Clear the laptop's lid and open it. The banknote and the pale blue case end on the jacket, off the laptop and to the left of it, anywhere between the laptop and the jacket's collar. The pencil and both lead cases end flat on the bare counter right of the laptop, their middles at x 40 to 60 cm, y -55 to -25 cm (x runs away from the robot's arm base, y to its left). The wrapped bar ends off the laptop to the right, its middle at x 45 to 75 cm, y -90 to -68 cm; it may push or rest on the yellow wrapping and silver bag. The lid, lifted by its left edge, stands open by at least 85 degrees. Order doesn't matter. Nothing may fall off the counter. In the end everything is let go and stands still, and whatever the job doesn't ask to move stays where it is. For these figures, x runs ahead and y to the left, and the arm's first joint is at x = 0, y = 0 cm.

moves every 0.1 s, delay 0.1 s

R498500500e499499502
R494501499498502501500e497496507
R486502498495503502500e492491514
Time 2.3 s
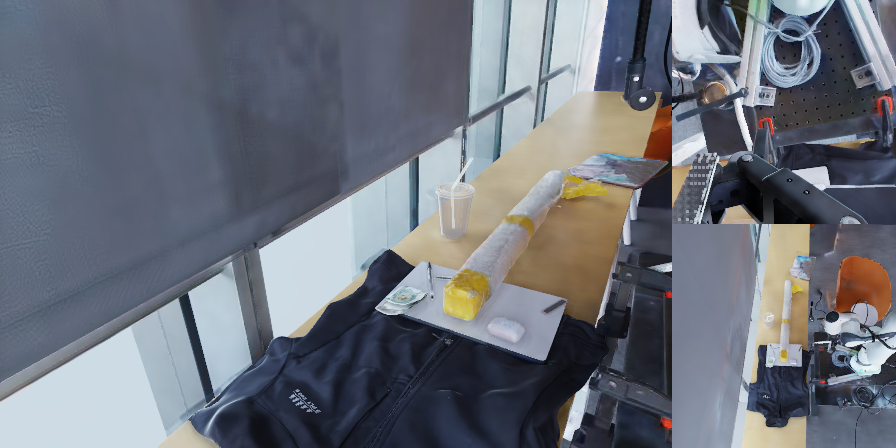C524 R614512360524597489431509428087e693433296

R475504497491506503500e486486525
R463505496487510505500e479480536
R453506497484513505500e470475548
R445507500482517503500e460473556
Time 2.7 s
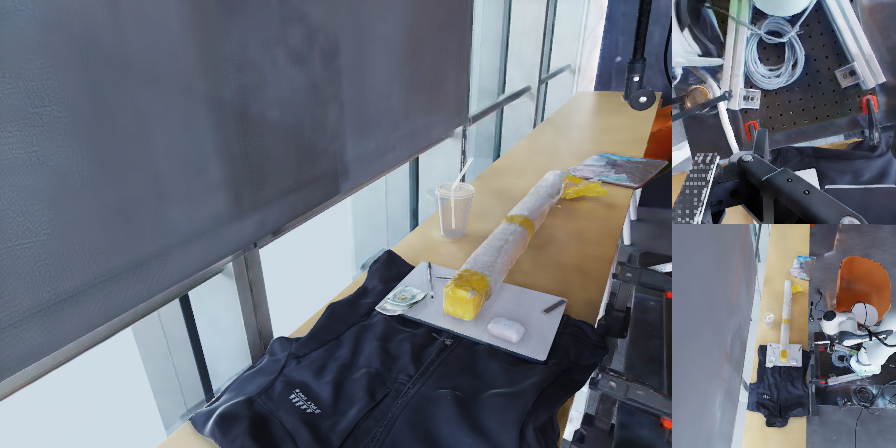C524 R608515358519596479427500432087e690430302

R438511504480520501500e449473563
R433515509479523499500e437475567
R428522515479526497500e427480569
R426530522481530493500e417487568
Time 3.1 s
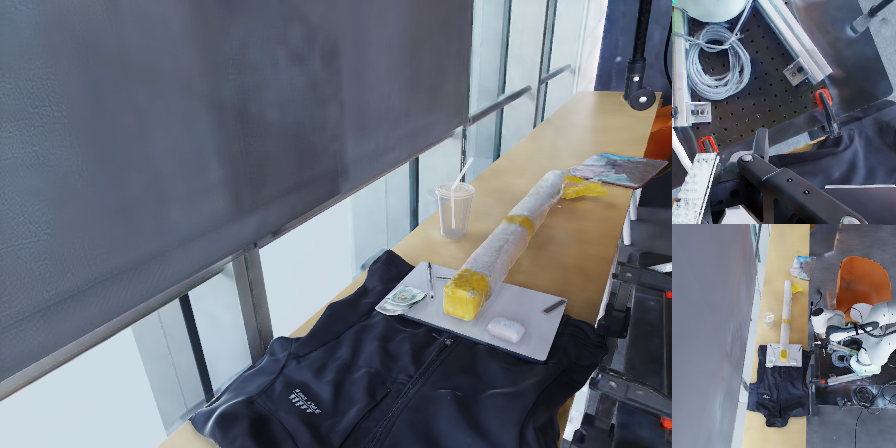C524 R592519357510590458415486450087e677424316

R425539529483532490500e408495565
R426549536485534487500e400504559
R428559543489535484500e394515553
R432568550493536482500e391525545
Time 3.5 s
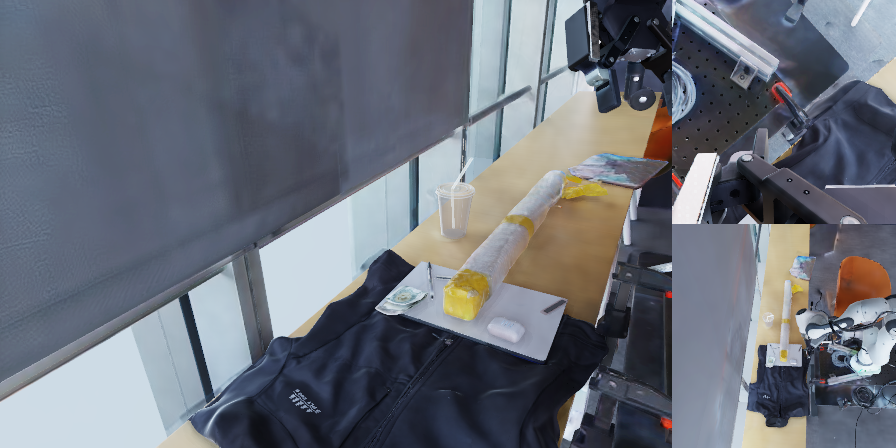C524 R573532364501582442402489482087e654423331

R438576556497536481500e391536537
R444581563502536480500e391546525
R449584569507535479500e391555514
R455583572512532478500e396563504
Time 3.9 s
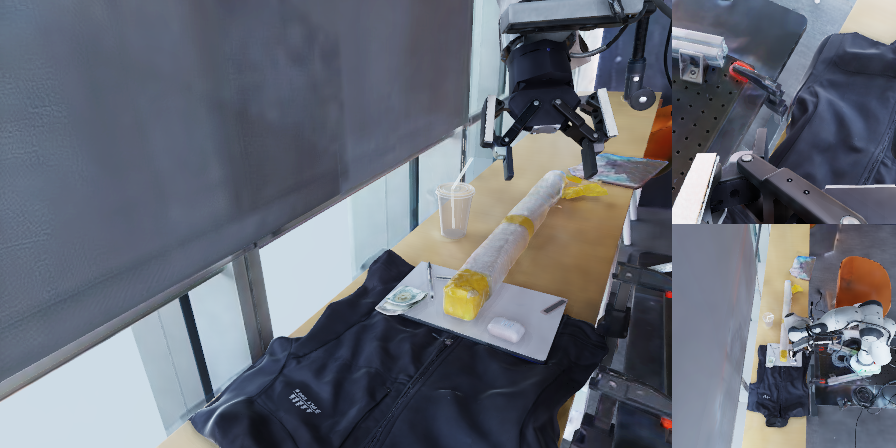C524 R558554378493581441402506519087e627432339

R460578574516529479500e404569495
R463571574519526481500e412573487
R464562572521523484500e422576481
R464553569523519486500e432577476
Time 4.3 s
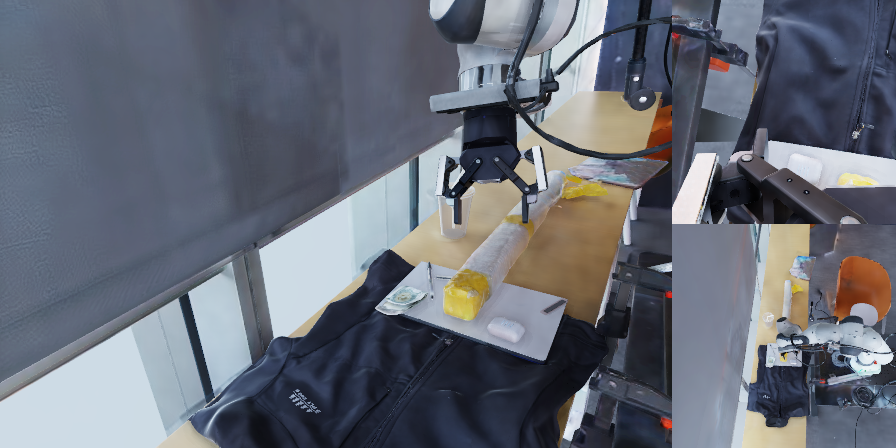C524 R549575397494590456414517547087e603448337

R464544565524516488500e442576474
R463536558524513490500e452574472
R462528551524510492500e461570472
R463522543522507494500e469565474
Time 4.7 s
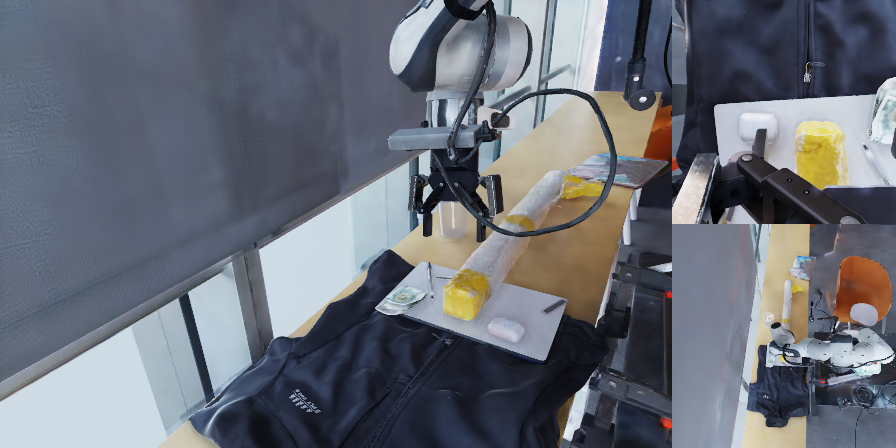C524 R540586413497598478423512563087e588466330

R465516535520505495500e476558477
R468512528517504497500e482549481
R474508522513503498500e487539486
R480505517509502499500e492529492
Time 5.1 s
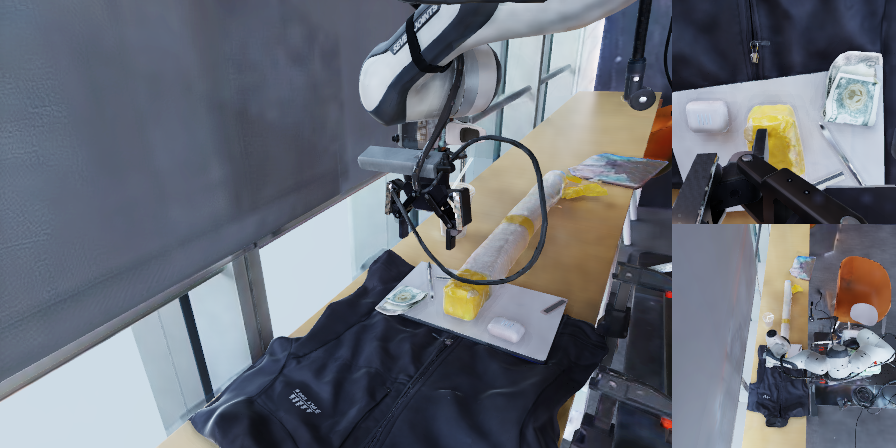C524 R531591420501600495426504567087e582479324

R487502513506502500500e495518497
R491499510503502501500
R493498507
R493497506
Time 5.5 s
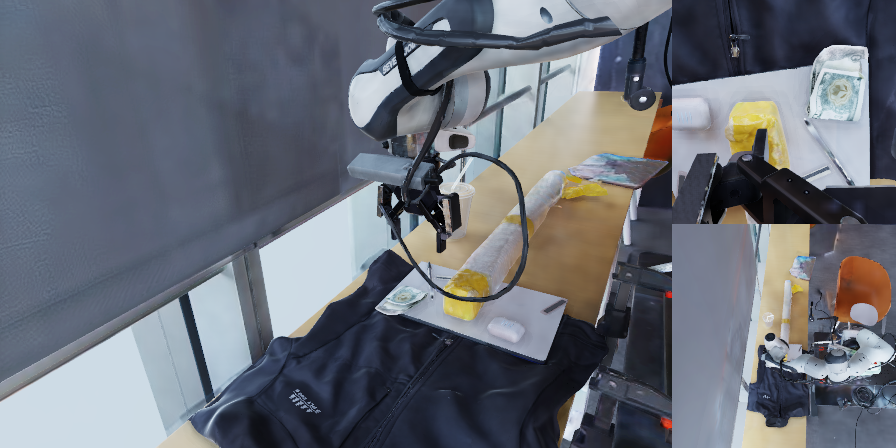C524 R530592422502600499426502567087e581484322

R492497505
R492498504
R494499503
R496500503
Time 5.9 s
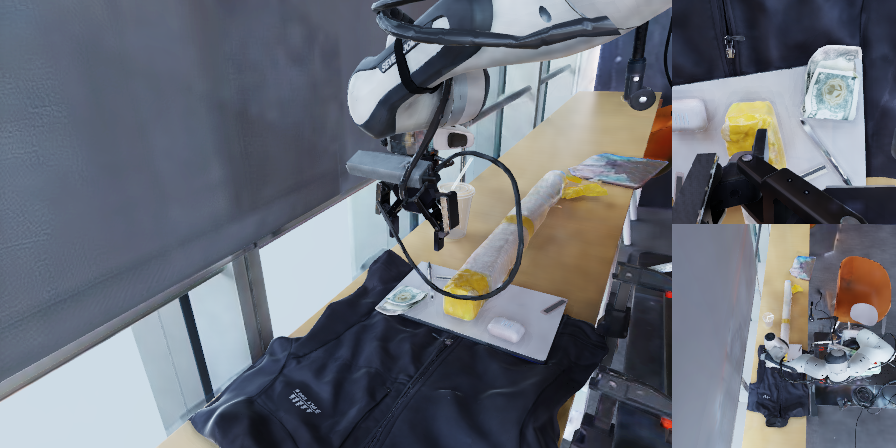C524 R528591422501600500426501568087e581485322

R498501503
R500501502
hold
hold
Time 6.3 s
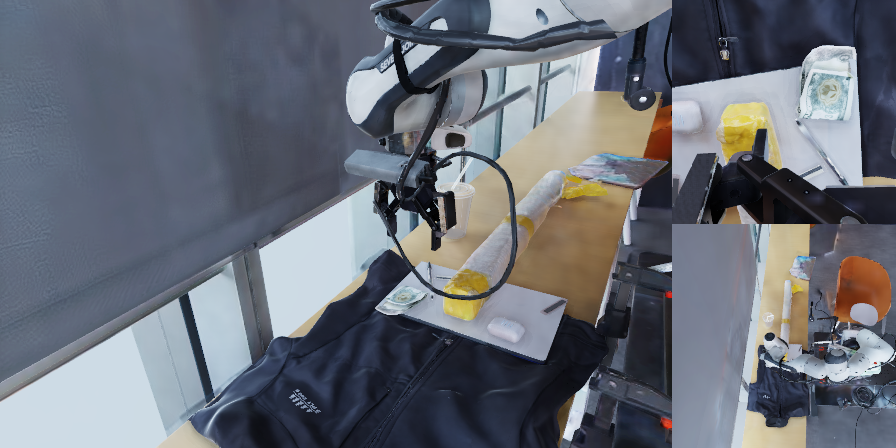C524 R528591423500600500427500568087e581485322

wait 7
R497514500500501500500
R493529502500502500500
R493530503
R492539508501504499500
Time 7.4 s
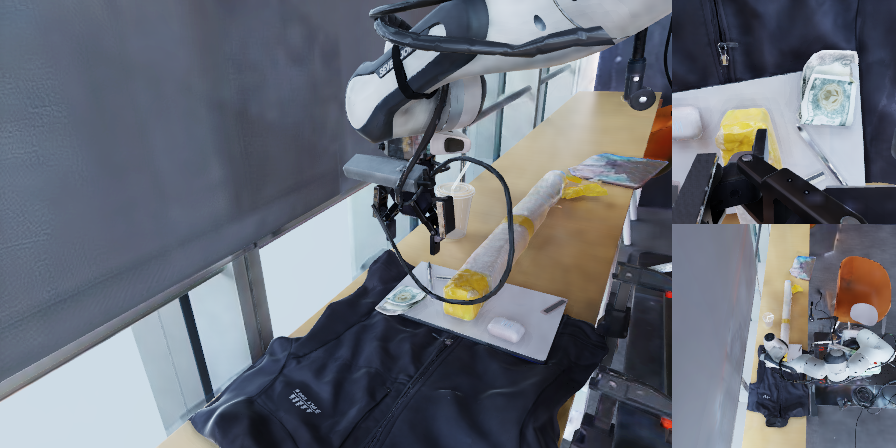C524 R527595422500600498428501569087e581488324

R491543511501504499500
R491536510502504500500
R490537511502504500500
R490536510502504500500
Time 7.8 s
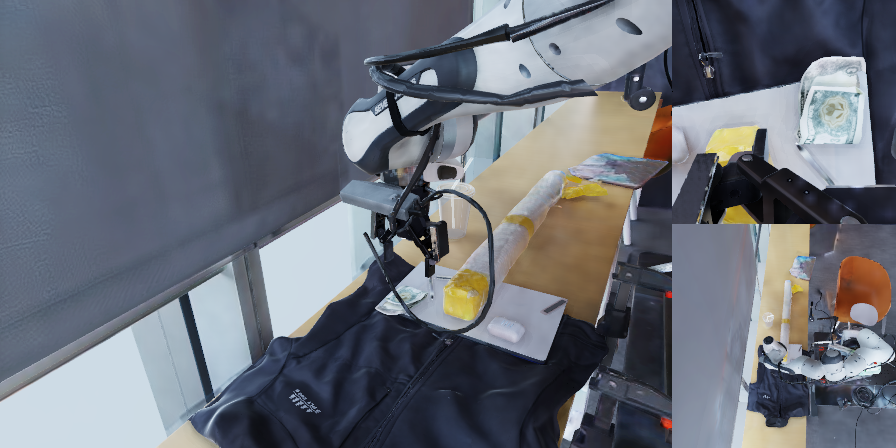C524 R525606423501600498430502572087e580494327

R489534510502503500500
R491525509
R493522508
R494519507
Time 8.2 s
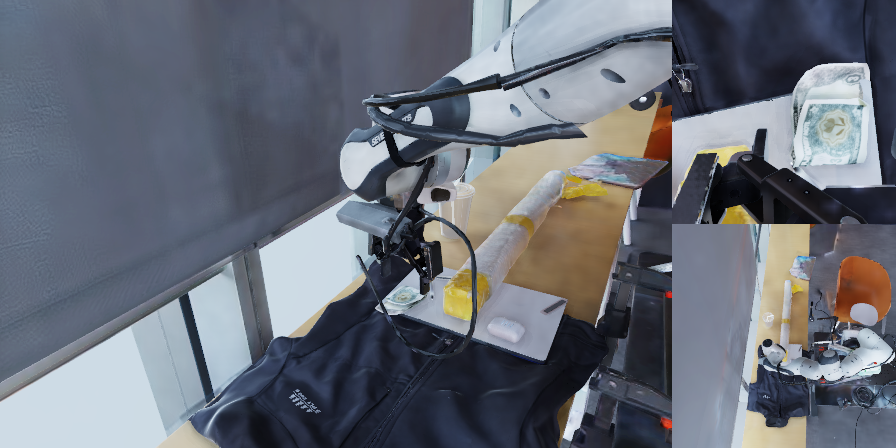C524 R524615424502600499432502573087e579500330

R495518505
R496516505
R497515505e502504511
R497513505e502503511
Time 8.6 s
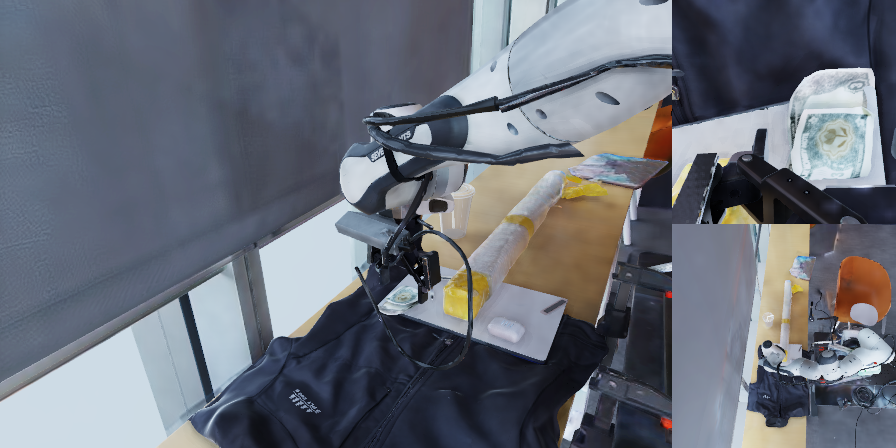C524 R523619424501600499432502573087e580503331

R498511505
R499509505
R500508505
R500506505
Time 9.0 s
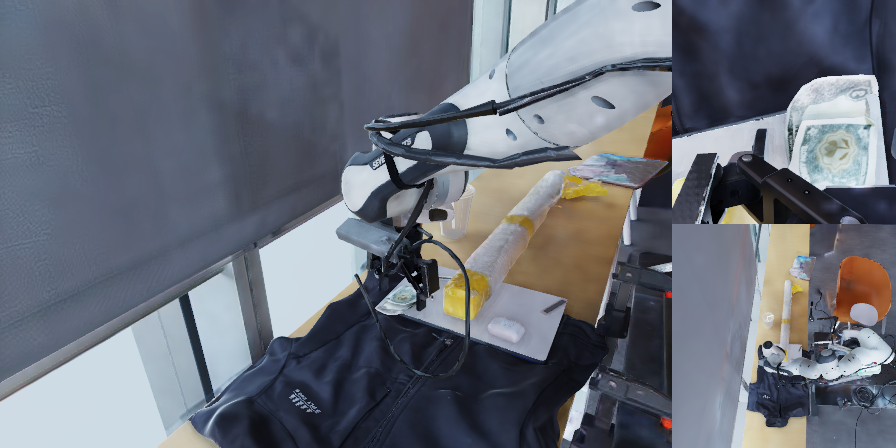C524 R522622424500600498433501574087e580504333

R501505505
R501504505
R501503505
R501502505
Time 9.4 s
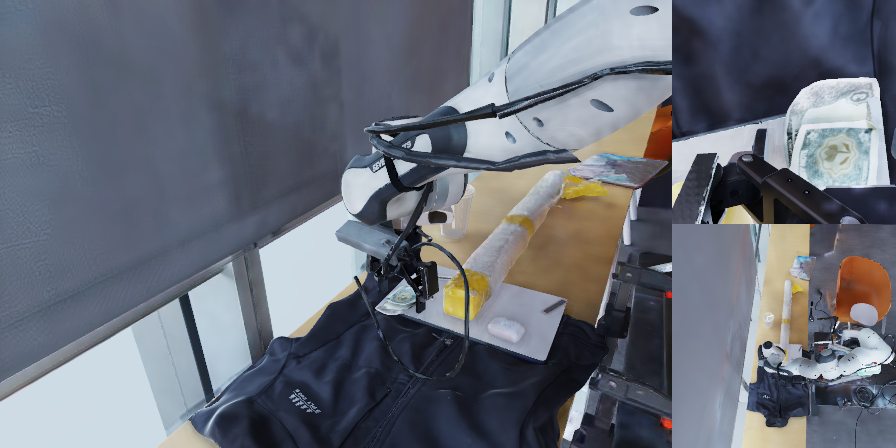C524 R522623424500600499432501574087e580505333

R502502505
R501501503
R501500502
hold
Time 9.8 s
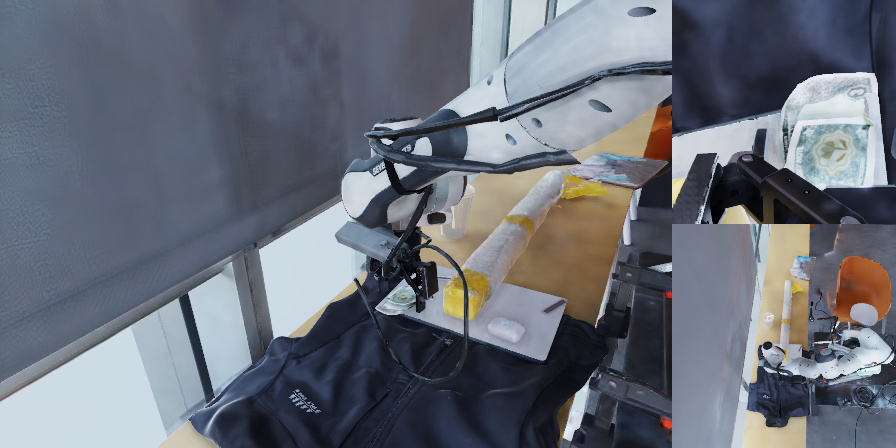C524 R523623425501600500432501574087e580505334

hold
hold
hold
R500500499499500500460
R500500499499500500460
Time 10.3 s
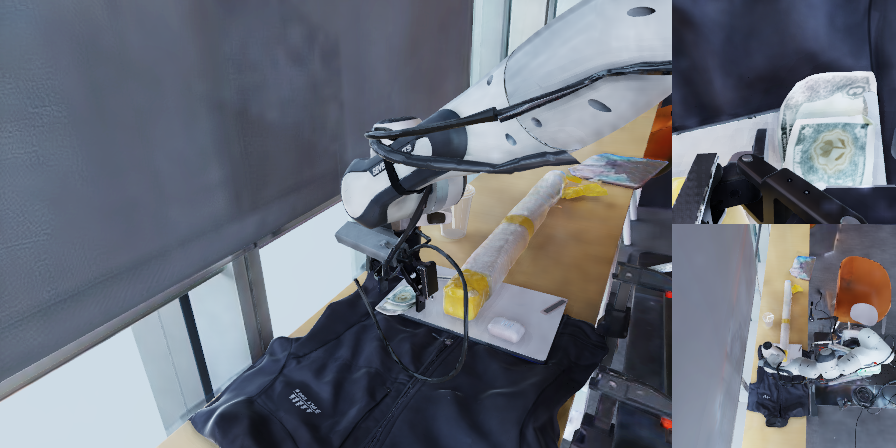C524 R522623425501600500432500573085e580505334

R500500499499500500460
R500500499499500500460
R501500499500500500460
R501500499500500500460
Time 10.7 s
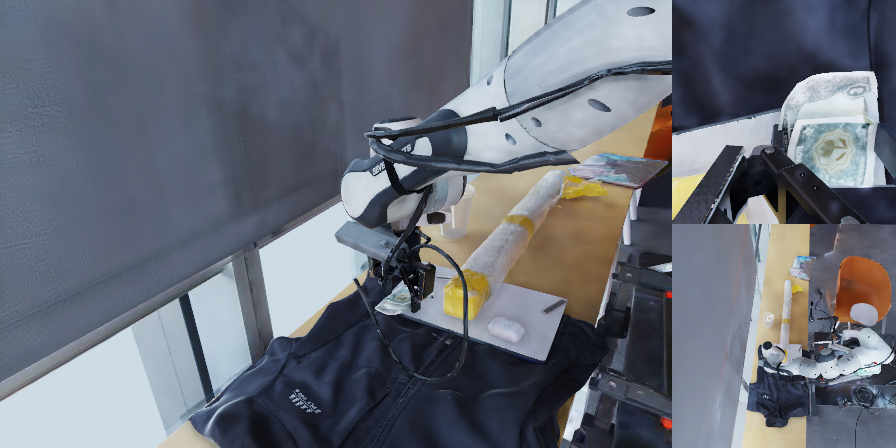C524 R522623426501600500432500573066e580505334

R501500499500500500460
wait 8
R500483498
R499466497500499500490
R497461492499497500490
R495461485499495500490
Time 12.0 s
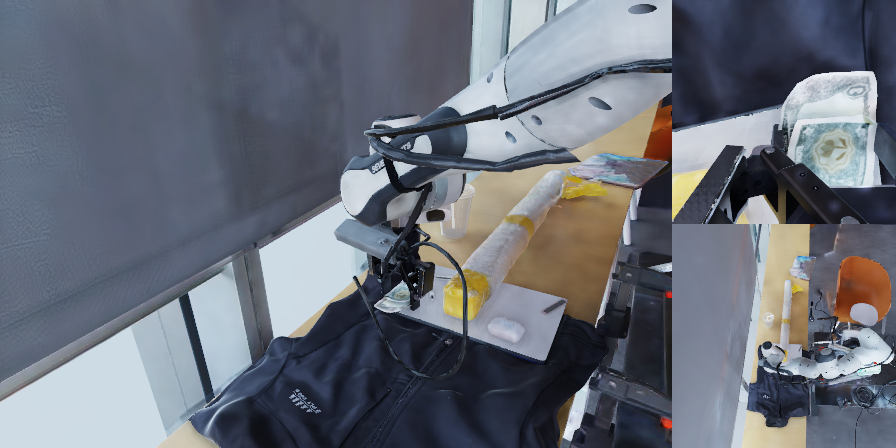C524 R522620426501600501432500573066e580503333

R490469473498490500490
R487478463498485500490
R485485456498481500490
R483489452499479499490
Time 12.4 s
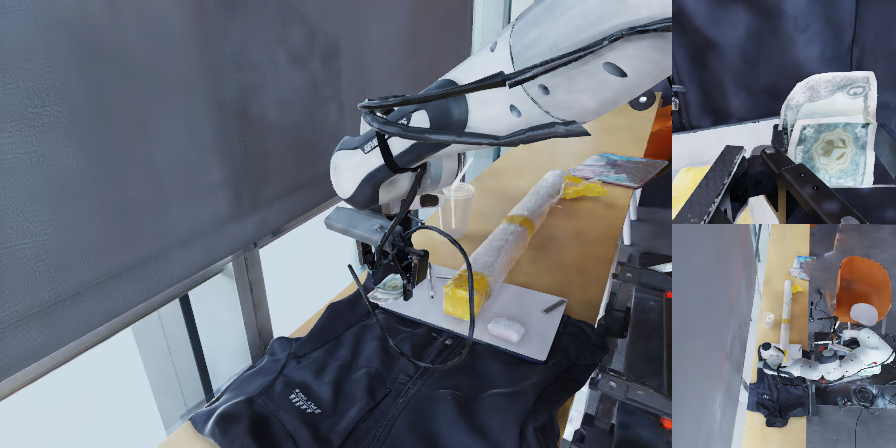C524 R516614419500600501424500565066e579499328

R487491459499482499490
R486492461499482500490
R486493464499482500490
R489493471499485501490
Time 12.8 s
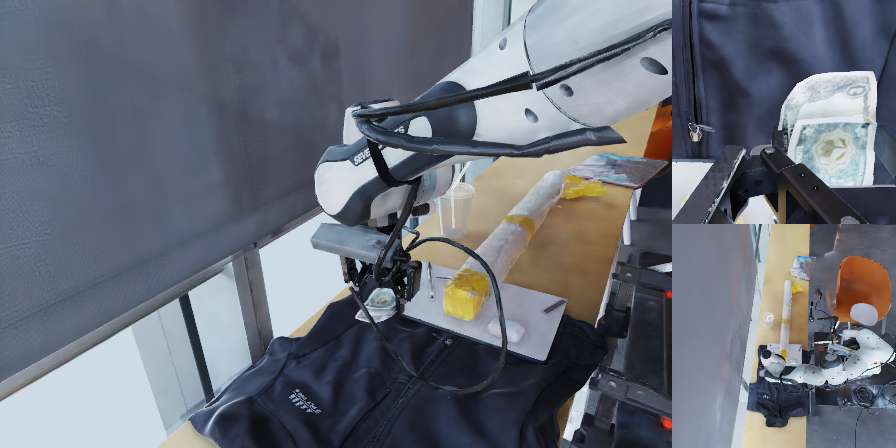C524 R511614406502600501414501551066e579498321

R491498477499487501490
R493502482499490501490
R496502489499492501490
R498505494500495501490
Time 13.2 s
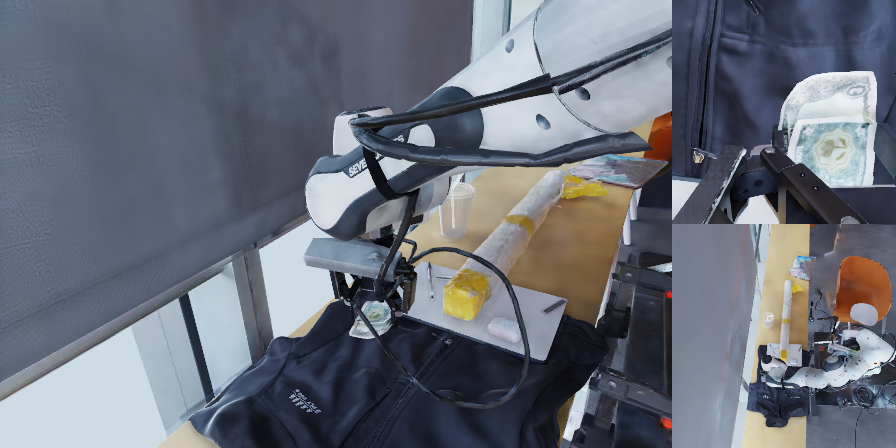C524 R508615399502600500409502542066e579498318

R498506498500496501490
R498507500500497501490
R498508501501497501490
R498509503501497501490
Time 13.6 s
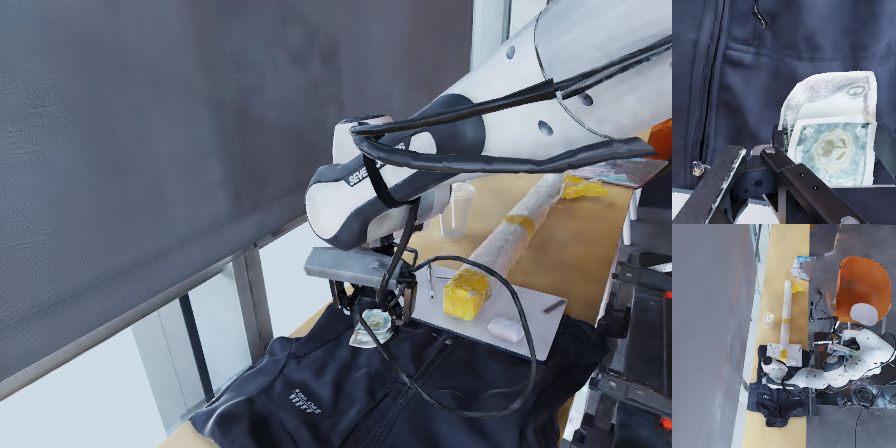C524 R508617397502600499409502541066e579498318

R498509504501497501490
R497510505501497501490
R496508505501497501490
R495506506501497502490
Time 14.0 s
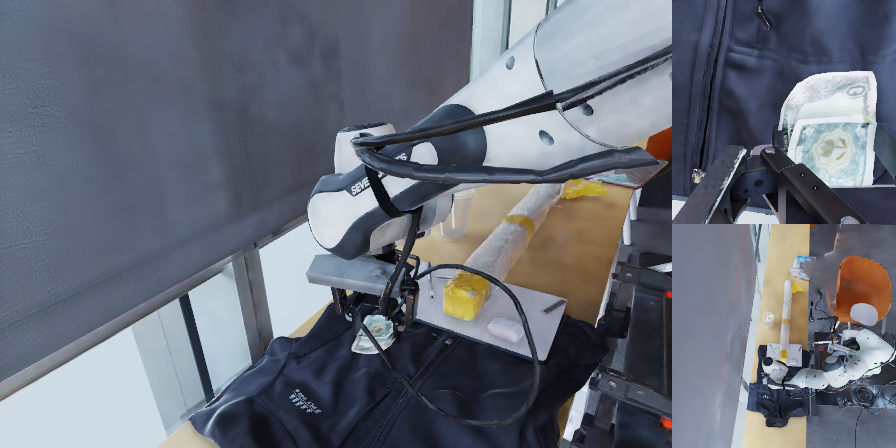C524 R509620397502600499408502540066e579499318

R494503506501497502490
R494502505501498502490
R494501505
R494501505
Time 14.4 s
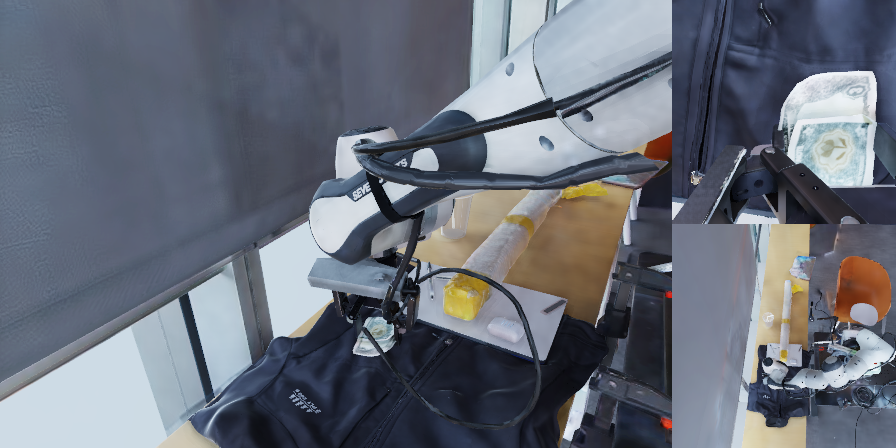C524 R509621397502600500408502540066e579500318

R494501504
R496501503
R497501502
R498501500
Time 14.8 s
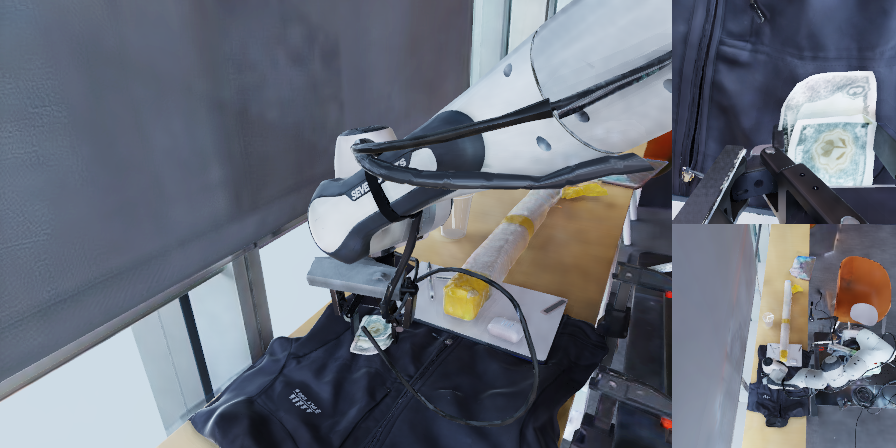C524 R508621399501600500408501538066e579500319

hold
hold
hold
hold
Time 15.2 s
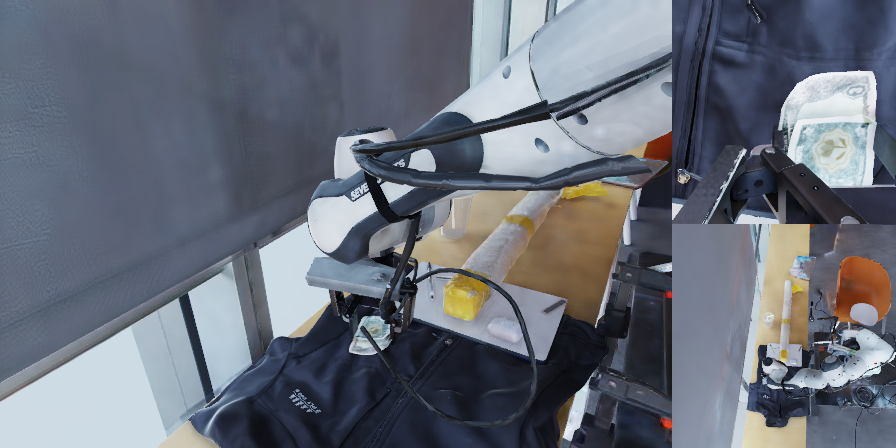C524 R508621398500600500408500538066e579501319

hold
R501499500500500500522
R501498500500500500522
R501497500500500500522
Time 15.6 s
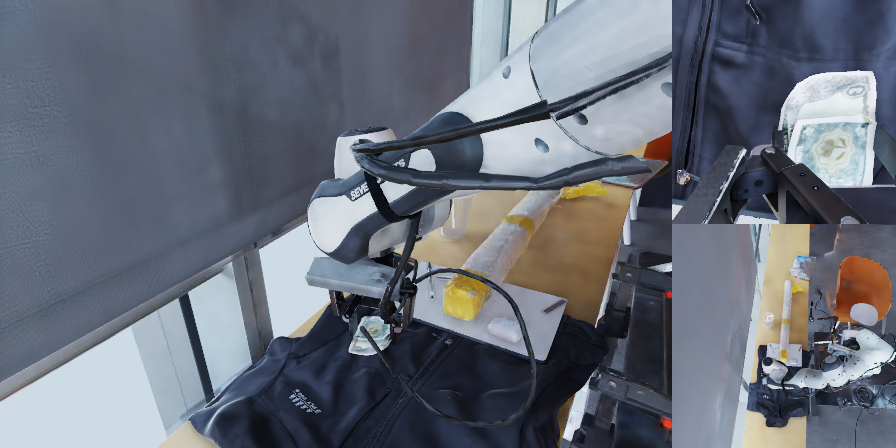C524 R508621398500600500408500538072e579501319

R501495500500500500515
R502474500500499500507
R503453500
R511447498499494499500
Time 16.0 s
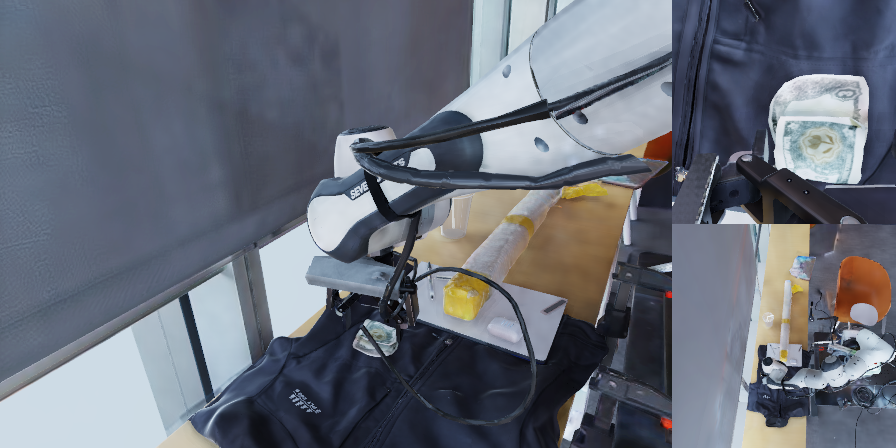C524 R506618400500600502407499537088e579499318

R521449493498491499500
R535462489497485498500
R546474489497480497500
R553484488498477496500
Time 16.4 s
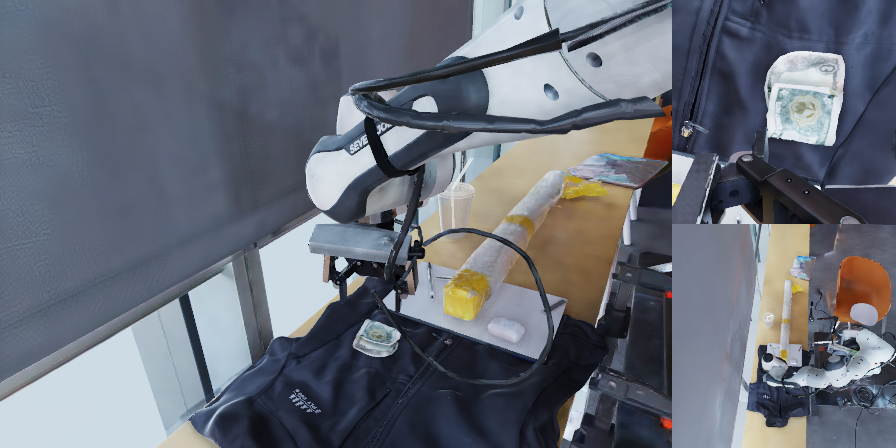C524 R509607401498600502403497525088e580492316

R554489490498476497500
R554491489499475497500
R552492488499474498500
R550492487498474499500
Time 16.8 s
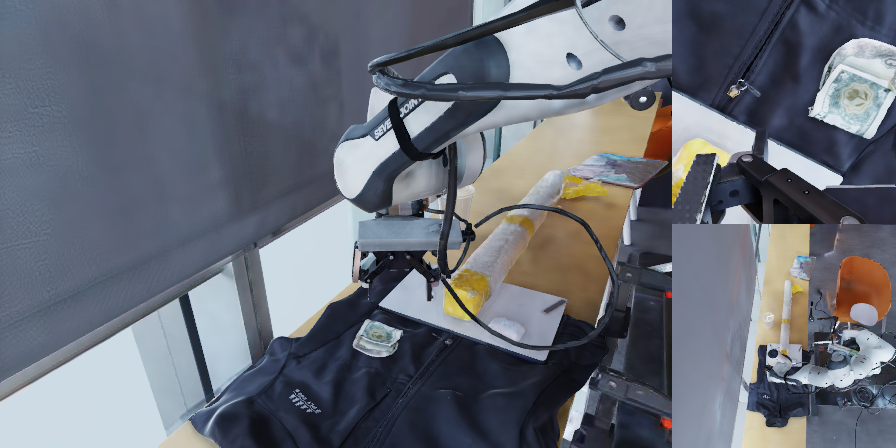C524 R522606402500600502400500499088e581486313

R549492486498474500500
R548491486497475500500
R547491486497475501500
R546491486497475501500
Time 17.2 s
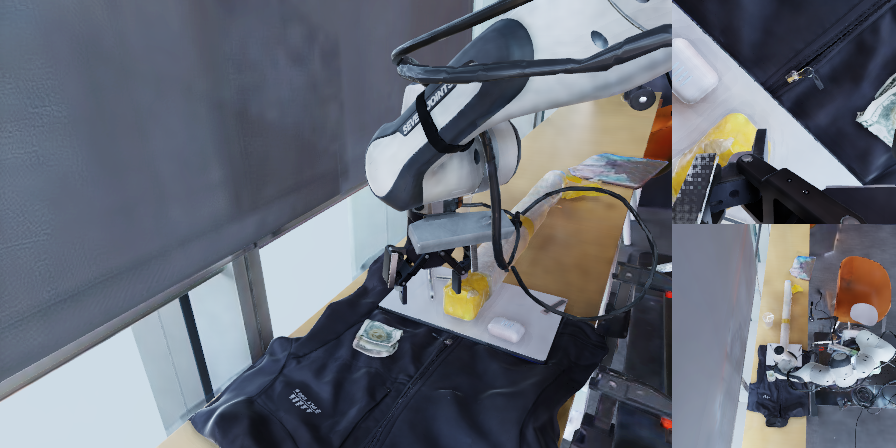C524 R535607403502600503404502473088e583480311

R545491485497474501500
R545492485497474501500
R544492485497474501500
R544493485497474501500
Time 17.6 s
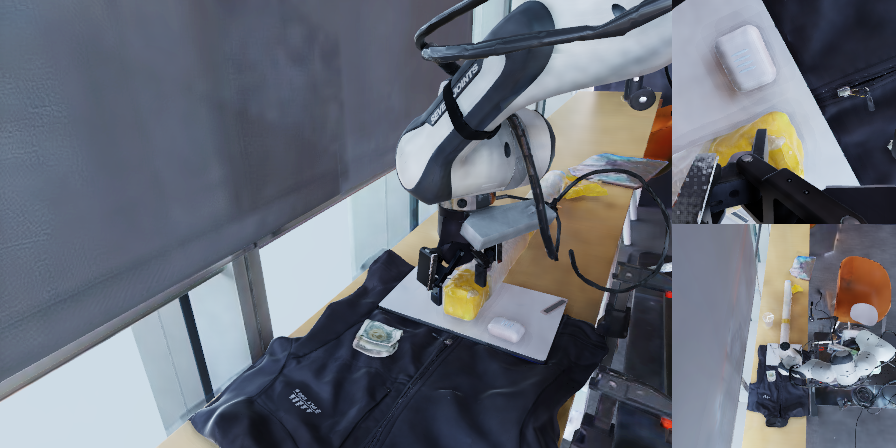C524 R546606403502600502415503448088e585475312

R544494486497475502500
R540499486498477502500
R535505487498480502500
R526515488498486502500
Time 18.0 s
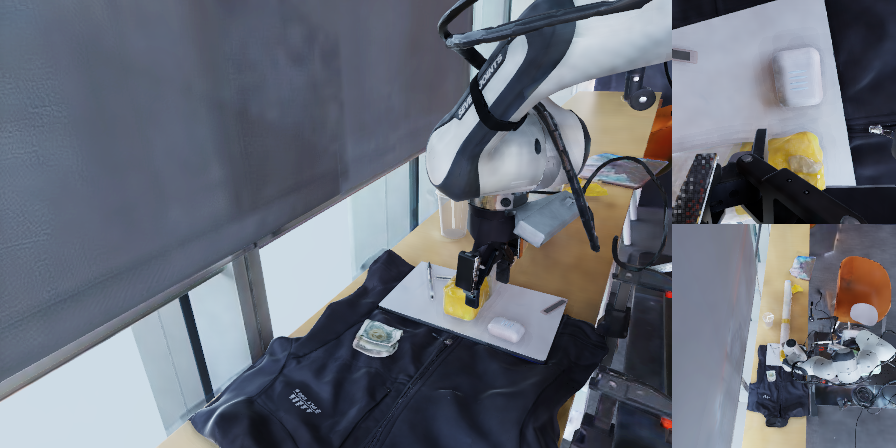C524 R557607402502600502430503429088e586471313

R517520490497491502500
R511521492498495501500
R507514495499497501500
R505513498
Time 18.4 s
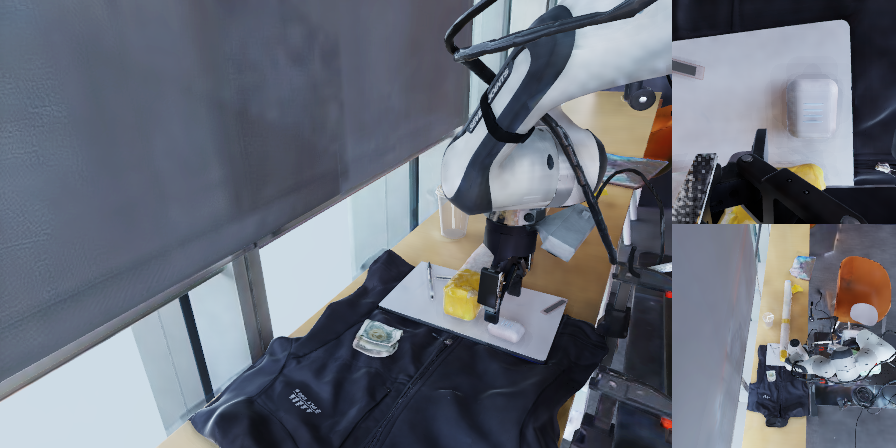C524 R561614400501600500436501424088e586471315

R503513499
R502514500
R501513501
R501513503
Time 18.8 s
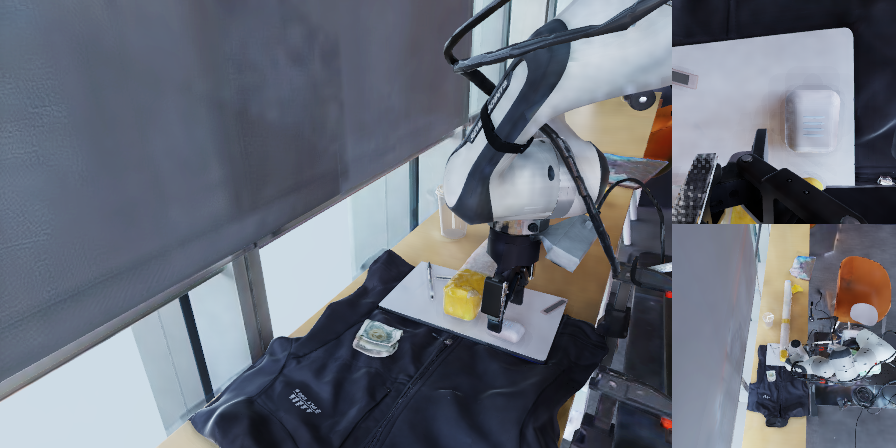C524 R562617399500600500436500423088e585473316

R501511503
R501511503
R501511503
R501509503
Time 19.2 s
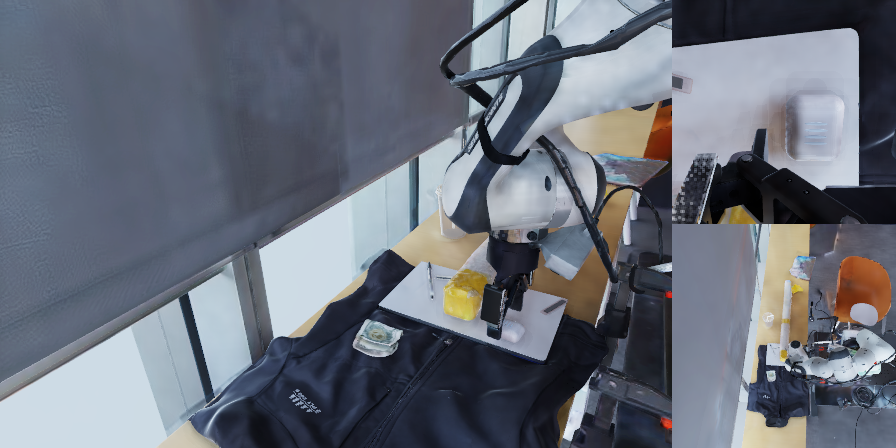C524 R562620399500600500436500423088e584475317

R501506503
R501503503
R501502502
hold
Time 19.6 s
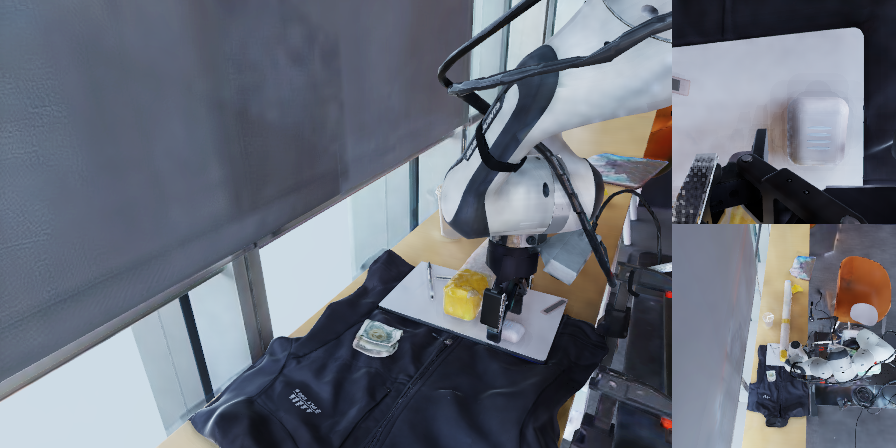C524 R562621399500600500436500423088e584476317

hold
hold
hold
hold
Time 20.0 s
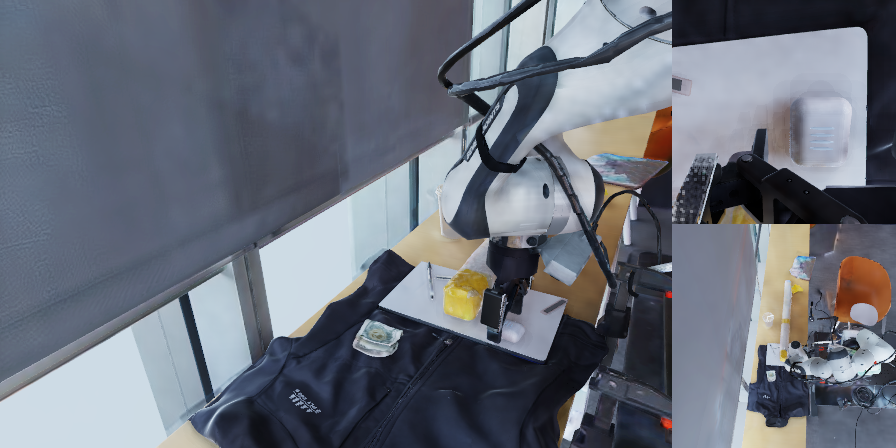C524 R562621400500600501436501423088e584476318

hold
hold
R502499502500500500460
R504499504500500500460
R504499504500500500460
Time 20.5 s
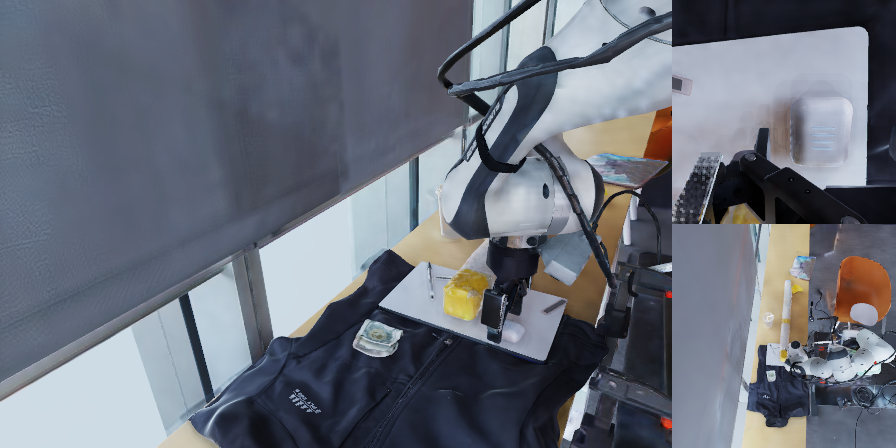C524 R562621400500600501436501423076e584476318

R503499503499500500460
R502499502499500500460
R501499500499500500460
R500499499499500500460
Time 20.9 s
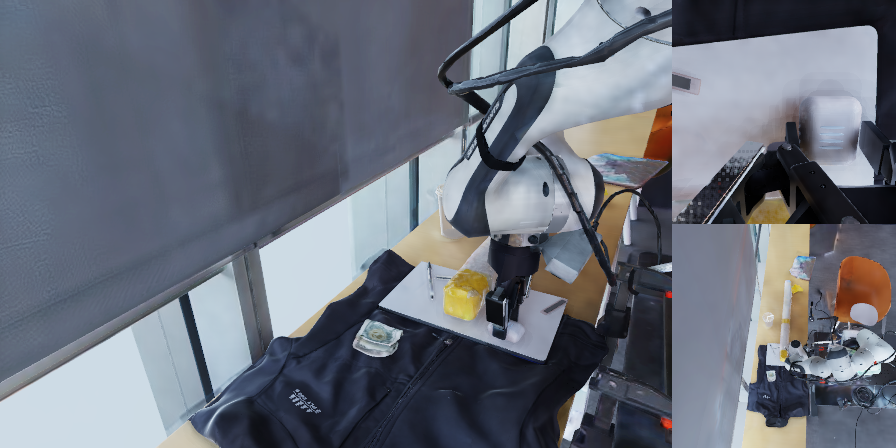C524 R563621401500600501436501423043e584476319

R500499499499500500460
R500499499499500500460
R500500498499500500460
R500500498
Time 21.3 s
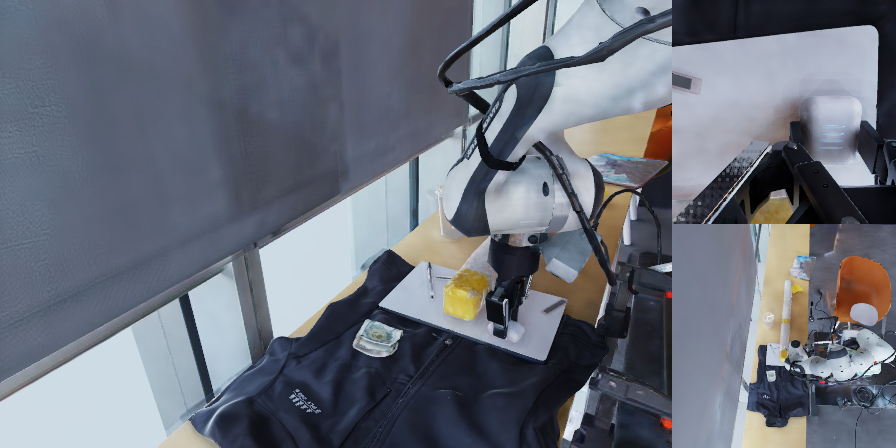C524 R563621401500600501436500423043e584476319

R500500498
R500500499
R499483498
R498466497500501500490
R494462495500503500490
R492463489500505499490
R485473478499510499490
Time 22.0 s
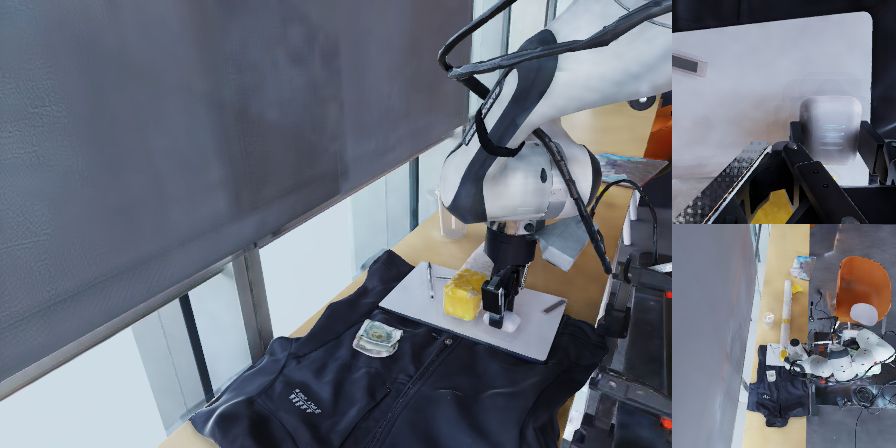C524 R560615402499600501436500423043e585474317

R480482472499514498490
R474489468500518498490
R469493467500520497490
R471495472501518498490
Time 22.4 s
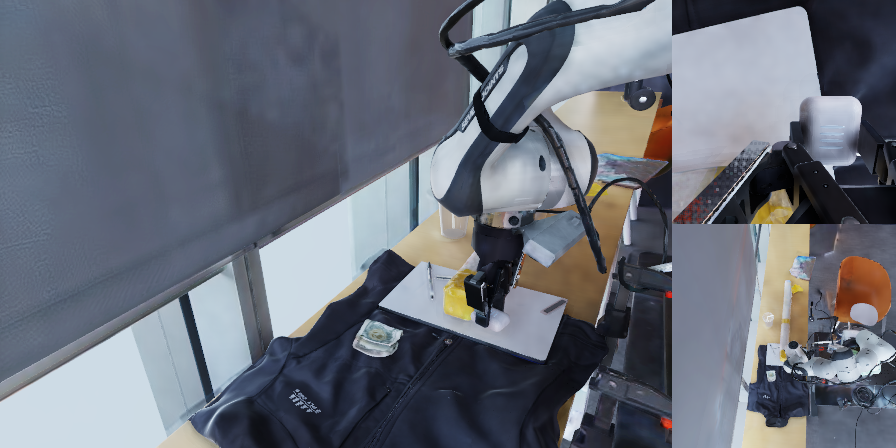C524 R552612394498600499425498434043e586471312

R468496474501518498490
R468498477501519497490
R471499481501518497490
R469501481502518497490
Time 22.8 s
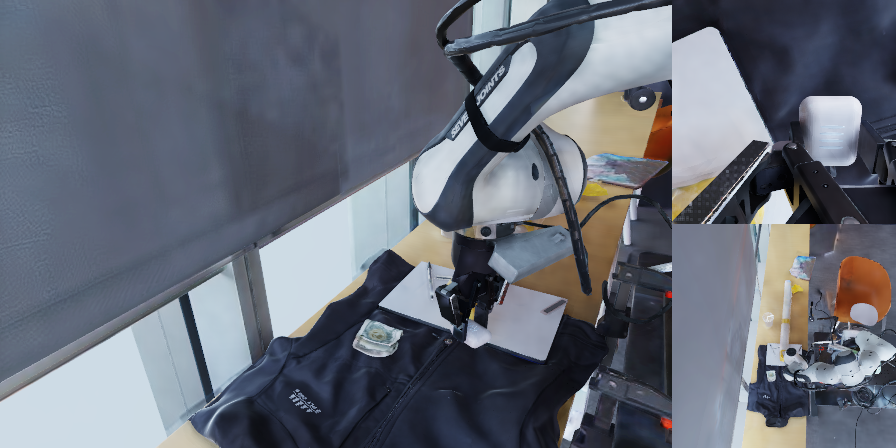C524 R541611385498600498415497448043e587471307

R468502480502519496490
R471503482502518496490
R469504481503518496490
R469505482503518496490
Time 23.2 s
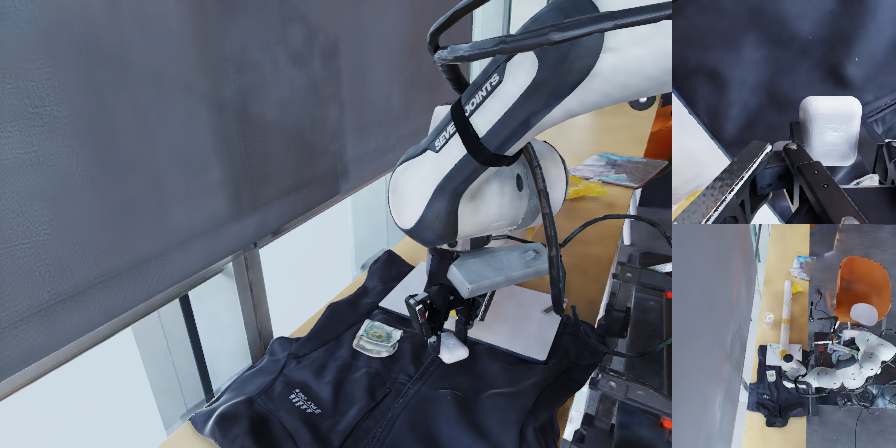C524 R532611378497600497407497463043e587474303

R472505484503516496490
R477509488503514496490
R482513492503512496490
R490512497503509496490
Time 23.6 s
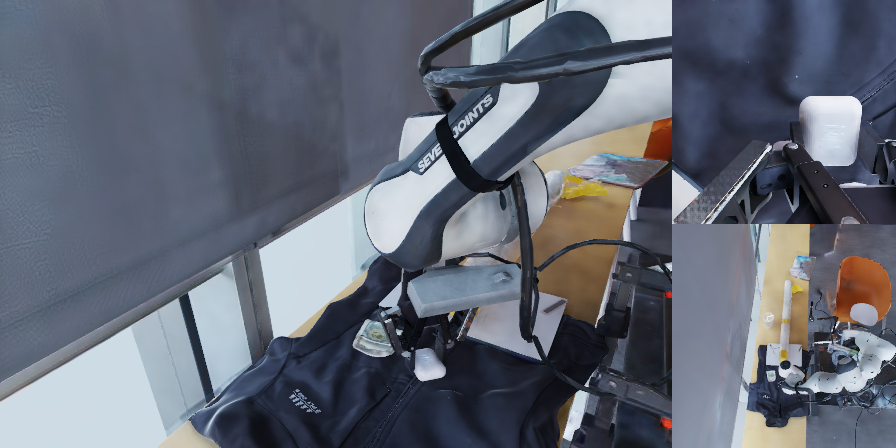C524 R523613372498600497403497476043e586478300

R495515500503506497490
R498516501503504497490
R499516500502503497490
R498515500502503498490
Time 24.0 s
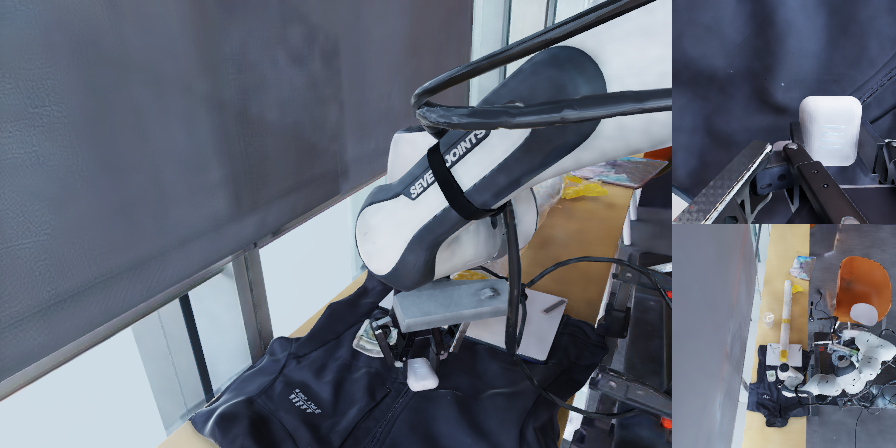C524 R522617371500600499402499480043e585482299

R497514500502502499490
R497513501
R496513501501503500490
R495511502501503500490
